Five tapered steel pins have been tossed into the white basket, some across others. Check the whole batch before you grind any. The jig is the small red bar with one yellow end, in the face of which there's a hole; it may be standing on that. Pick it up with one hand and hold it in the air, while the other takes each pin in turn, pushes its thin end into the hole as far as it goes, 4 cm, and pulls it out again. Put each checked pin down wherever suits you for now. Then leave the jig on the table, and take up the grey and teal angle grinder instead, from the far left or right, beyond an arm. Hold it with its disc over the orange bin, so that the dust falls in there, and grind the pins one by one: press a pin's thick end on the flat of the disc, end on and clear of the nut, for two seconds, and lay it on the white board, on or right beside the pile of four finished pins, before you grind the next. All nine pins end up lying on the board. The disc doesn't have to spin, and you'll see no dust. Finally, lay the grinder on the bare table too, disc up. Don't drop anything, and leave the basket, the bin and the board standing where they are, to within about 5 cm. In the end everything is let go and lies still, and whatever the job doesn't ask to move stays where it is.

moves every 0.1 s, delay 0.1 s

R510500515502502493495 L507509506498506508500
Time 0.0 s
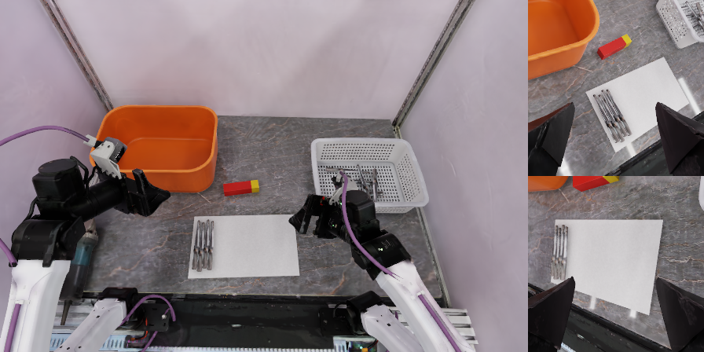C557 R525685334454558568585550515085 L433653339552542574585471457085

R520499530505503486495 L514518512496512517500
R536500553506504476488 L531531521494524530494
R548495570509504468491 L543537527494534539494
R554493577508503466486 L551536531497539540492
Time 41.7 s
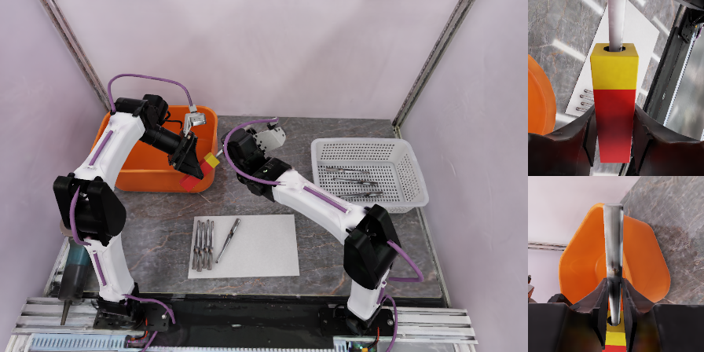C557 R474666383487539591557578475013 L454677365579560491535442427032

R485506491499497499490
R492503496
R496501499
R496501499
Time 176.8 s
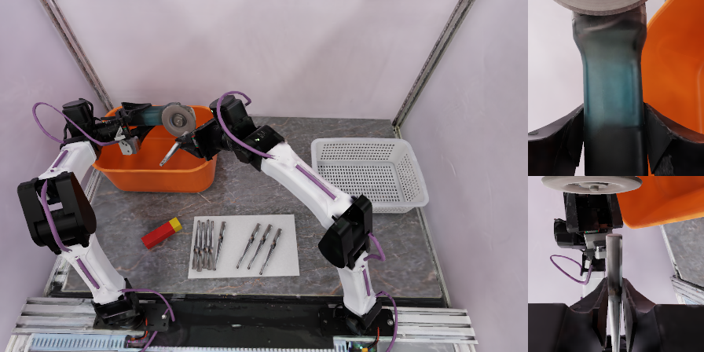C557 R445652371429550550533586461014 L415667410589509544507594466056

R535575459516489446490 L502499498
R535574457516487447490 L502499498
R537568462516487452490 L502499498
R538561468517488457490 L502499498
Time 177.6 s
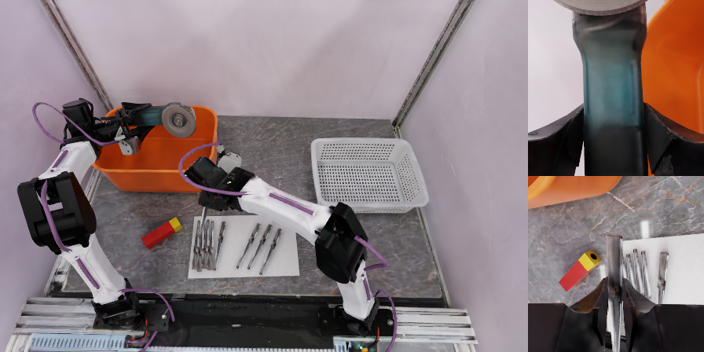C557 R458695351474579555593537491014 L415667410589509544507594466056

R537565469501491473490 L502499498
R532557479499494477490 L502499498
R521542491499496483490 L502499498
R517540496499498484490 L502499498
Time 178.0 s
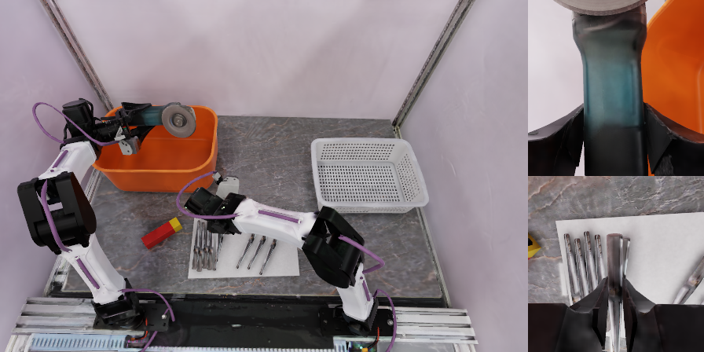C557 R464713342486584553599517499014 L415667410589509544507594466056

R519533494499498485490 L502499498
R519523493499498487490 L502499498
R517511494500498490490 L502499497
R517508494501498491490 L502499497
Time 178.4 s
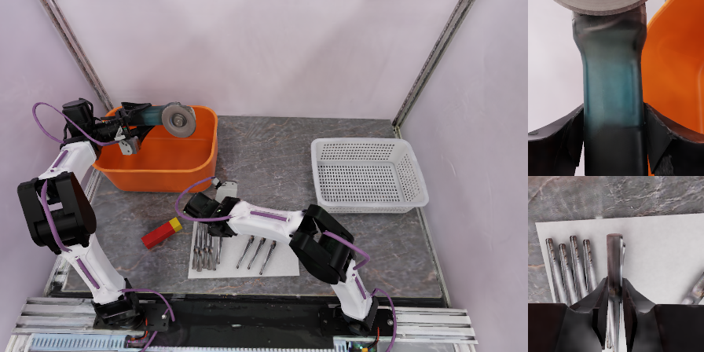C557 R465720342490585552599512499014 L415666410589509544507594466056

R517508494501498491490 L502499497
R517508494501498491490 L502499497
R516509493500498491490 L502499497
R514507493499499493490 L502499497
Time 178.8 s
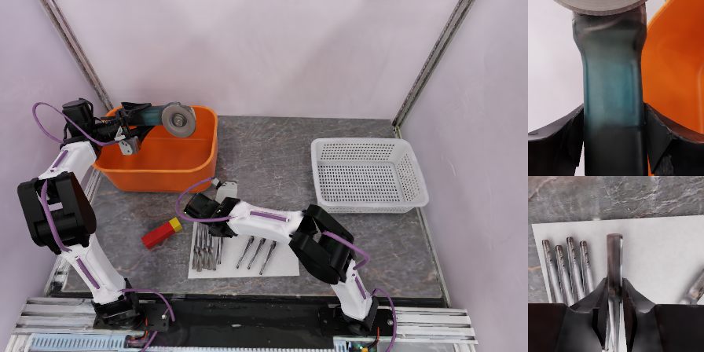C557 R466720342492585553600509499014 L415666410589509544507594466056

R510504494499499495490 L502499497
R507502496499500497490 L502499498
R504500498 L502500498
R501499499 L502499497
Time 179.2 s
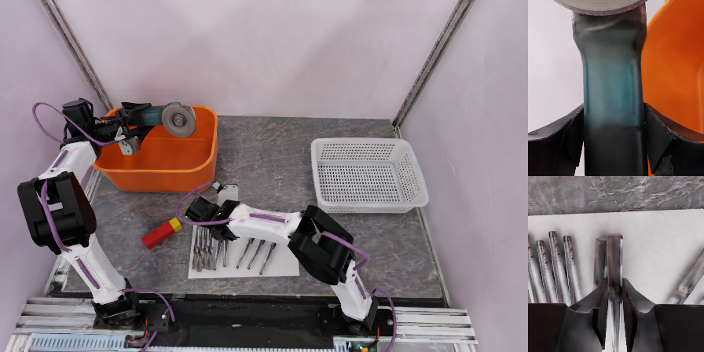C557 R469722341496585552600504501014 L415666410589509544507594466056

R499498500 L502500498
R499498500 L502500497
R498498500 L502499498
R498498501 L502499498
R498498500 L502500498
R498498501 L502499498
R499498501 L502499498
R498498500 L502500498
R499498500 L502499497
R501504501500500500490 L501499498
R503510501499500499490 L502500498
R502514501499500498490 L502500498
R502517501498500497490 L502499497
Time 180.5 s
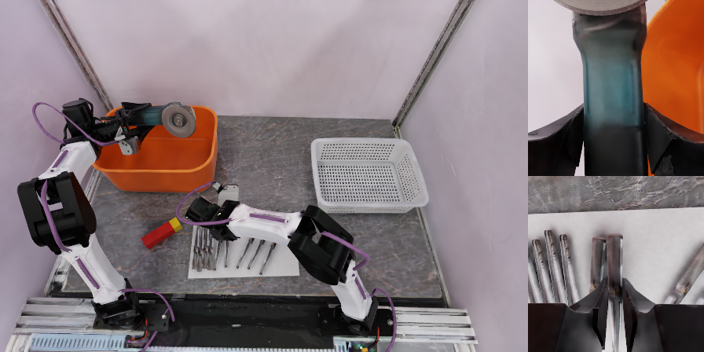C557 R469723341497586552600503501014 L415666410589509544507594466056

R501516501 L502499498
R501516502 L501499498
R501514502 L502500498
R501513502 L502500497
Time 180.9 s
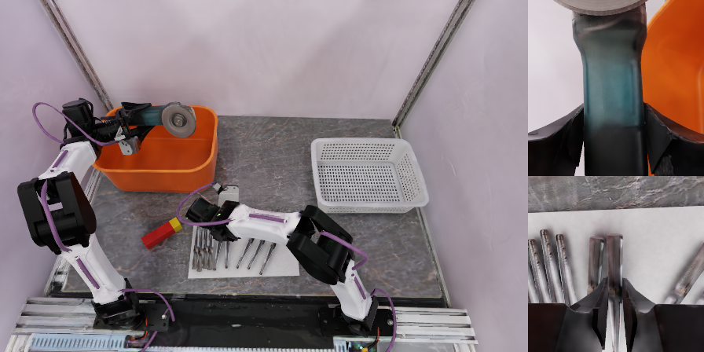C557 R470724340498586551600502501014 L415666410589509544507594466056

R500512502499500499514 L502499498
R500512502499500499508 L502500498
R500511502499500499507 L501499498
R502510501 L502499498
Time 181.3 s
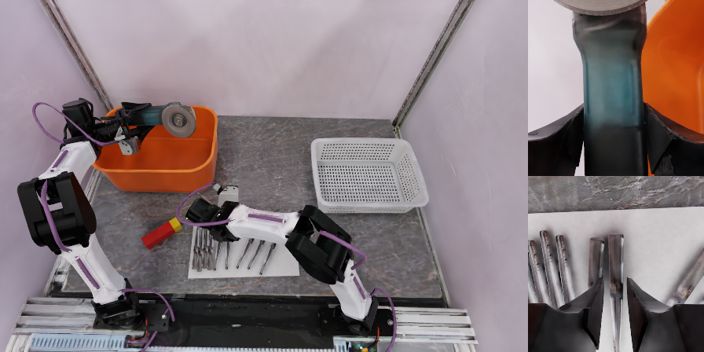C557 R469725341498586551600502501022 L415666410589509544507594466056

R502507500 L502499498
R501503500 L502500498
L502499498
R502491499501500501500 L501499498
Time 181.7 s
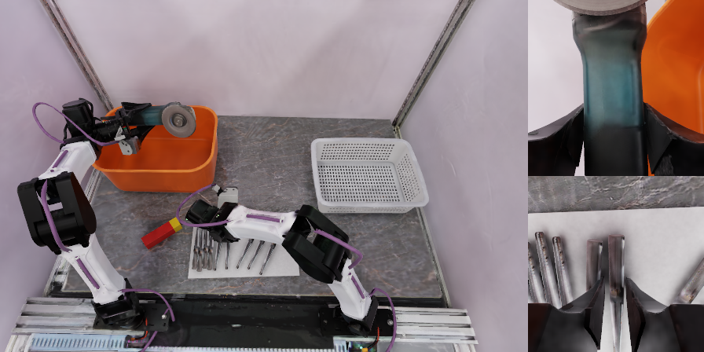C557 R469726341498586551600501501021 L415666410590509544507594466056

R502482499502500503500 L502499498
R516468499503510507500 L502499498
R530453499504520510500 L502500498
R545447500504529513507 L502499498
R555448502505535514507 L502499498
R553470500503531509509 L501499498
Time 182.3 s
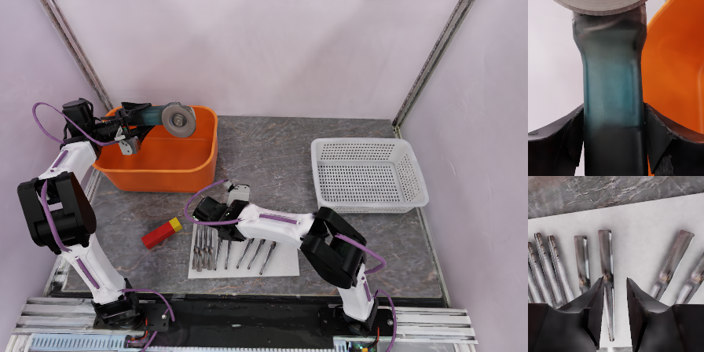C557 R476717340498585553599510487025 L415666410590509544507594466056

R546490497500525504500 L501499498
R529507496498516499500 L502499498
R519515496497510496500 L502500498
R513508498499506496500 L501500498
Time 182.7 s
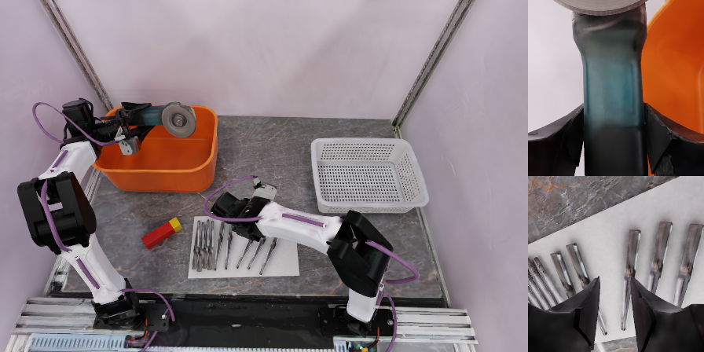C557 R487714340505585553593516466031 L415666410590509544507594466056

R510506498499505496500 L501499498
R510504498499504496500 L502499498
R510502498500503497500 L502499498
R509501499500503497500 L502499498
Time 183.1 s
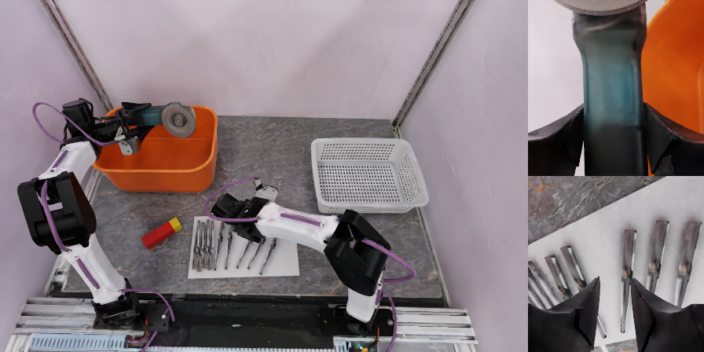C557 R487715339507585552592515464031 L415666410590509544507594466056

R509500499500503497500 L502499498
R509500499500502497500 L502499498
R507500499 L501499498
R504500500 L502499498
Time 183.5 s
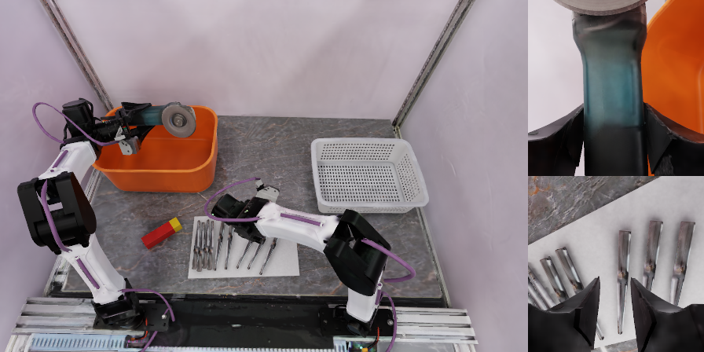C557 R489715339509585552592513462031 L415666410590509544507594466056

R502500500 L502499498
L501500498
L502499498
L501499498
R501509499498502498500 L501499498
R502519499497504496500 L502499498
R502527499496504494500 L502499498
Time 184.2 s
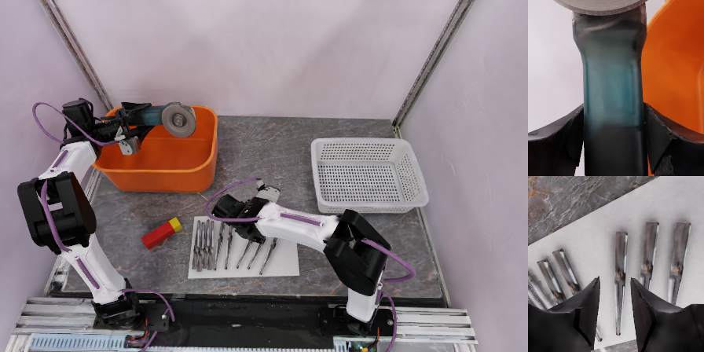C557 R490716339511585551591512461031 L415666410590509544507594466056

R501531499495503493500 L502499498
R498523501496501495500 L501499498
R496514502498500497500 L502499498
R494505503 L502499498
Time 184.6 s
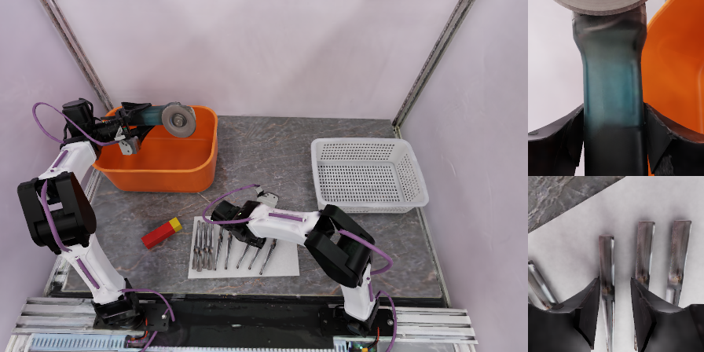C557 R492726338519586546591502458031 L415666410590509544507594466056

R493500504 L501499498
R493500504 L501499498
R494500503 L502499498
R493500504 L502499498
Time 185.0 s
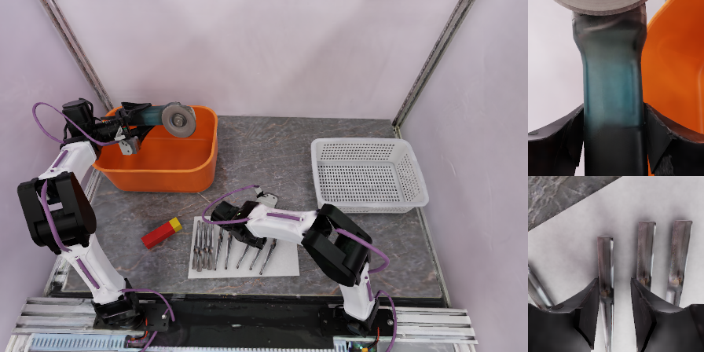C557 R492726338520587546591501458031 L415666410590509544507594466056

R494500503 L502499498
R495500502 L502499498
R497500501 L502499498
R497500500 L501499498
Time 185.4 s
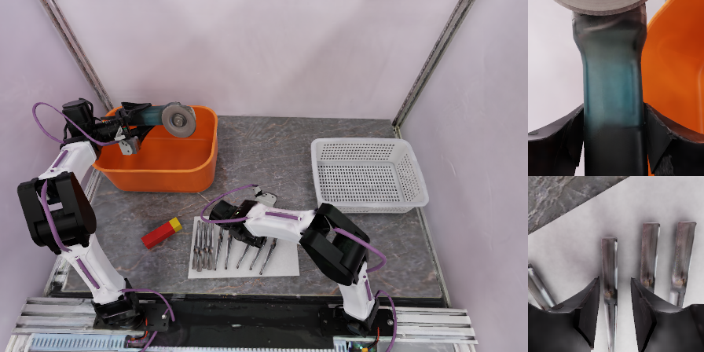C557 R491726339521586546591500458032 L415666410590509544507594466056

R497500500 L501499498
R498500500 L502499498
L502499498
L501499498
L501499498
L502499498
L502499498
L502499498
L502499498
R499500500500500501468 L502499498
R499500500500500501468 L501499498
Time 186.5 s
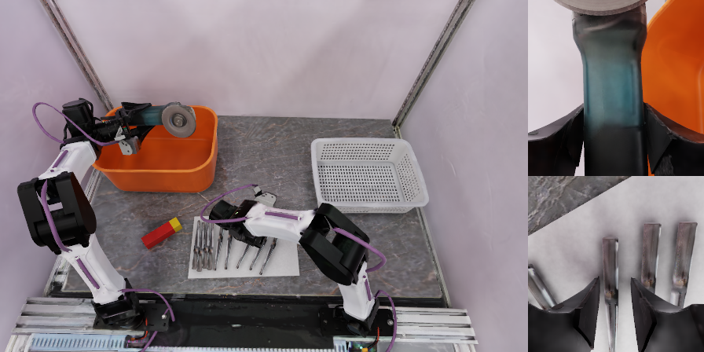C557 R490726339520586546591501458020 L415666410590509544507594466056

R499500499500500500480 L501499498
R502500498499500499488 L501499498
R502500498499500499487 L502499498
R502500498499500499487 L502499498
R501500498 L502499498
R502500498 L502499498
L502499498
L501499498
L502499498
L501499498
L502499498
L502499498
L502499498
L502499498
L501499498
L502499498
L502499498
R499486499501501505490 L502499498
R497471498502501510490 L501499498
R481449503502503522490 L501499498
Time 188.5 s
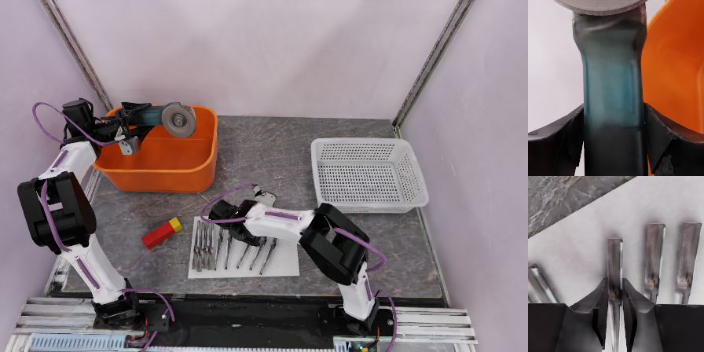C557 R490726339519587546591502458014 L415666410590509544507594466056

R466429510502505533490 L502499498
R452416523504507540490 L502499498
R442410534505507543490 L502499498
R438408537505506544490 L501499498
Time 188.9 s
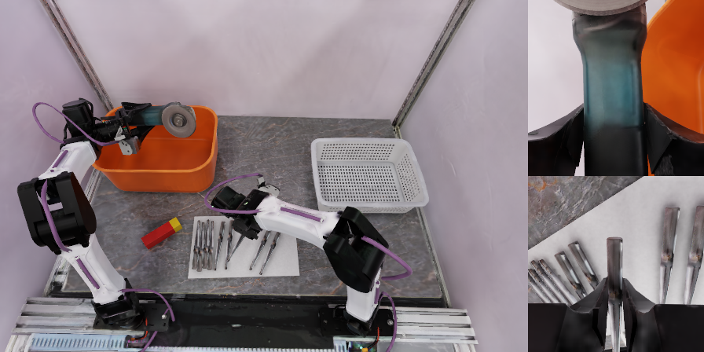C557 R483711341500589545586522455013 L415666410590509544507594466056

R439407536505504544490 L502499498
R439401535506502545490 L502499498
R439396535506500546490 L502499498
R438391534507497548490 L501499498
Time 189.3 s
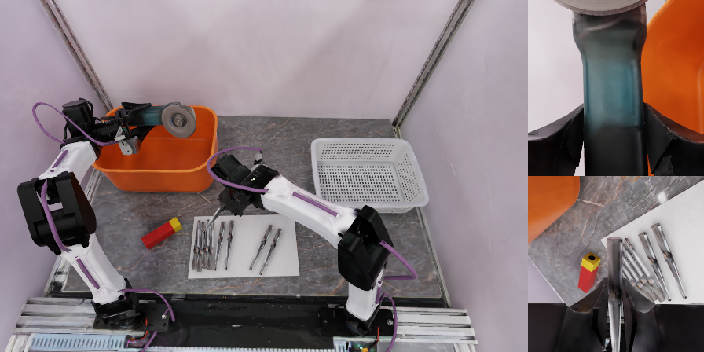C557 R468690350472584546571550451013 L415666410590509544507594466056

R439390533507495549490 L502499498
R442397533507493547490 L502499498
R445401533507491545490 L501499498
R456417536508492537490 L502499498
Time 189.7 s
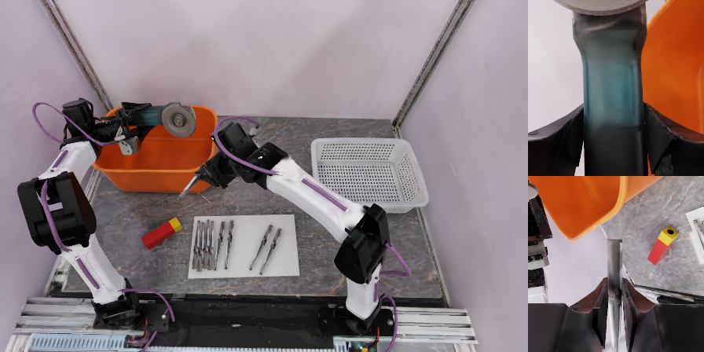C557 R454665360443567548548574453013 L415666410590509544507594466056

R466430539508493531490 L502499498
R480451542509496523490 L501499498
R489467545509498517490 L501499498
R493473538509500514490 L502499498
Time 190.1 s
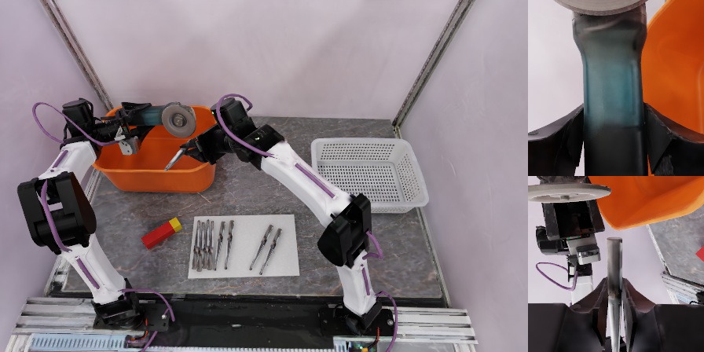C557 R446656372430555545534582454014 L415666410590509544507594466056

R493472531510500512490 L501499498
R492465518510499512490 L502499498
R492458510511498512490 L502499498
R492457505511498512490 L502499498
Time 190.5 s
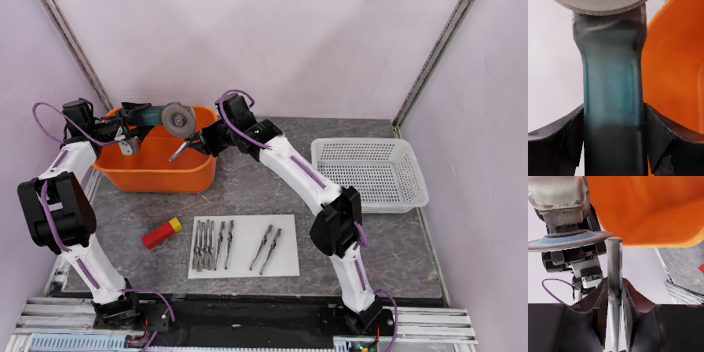C557 R446660380430554546532582452014 L415666410590509544507594466056

R494459505511498511490 L501499498
R494461505511498511490 L501499498
R494461505511498511490 L502499498
R494462505510499511490 L502499498
